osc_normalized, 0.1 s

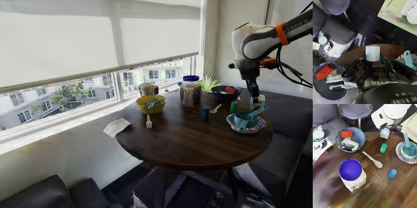R 488 -198 78, -23 -21 -95, -48 87 -8, 52. Camera 295 642 374, 68 -63 -37, -70 -71 -7

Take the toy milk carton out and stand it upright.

[-0.003, 0.001, -0.023, 0.000, 0.000, 0.000, 0.73]
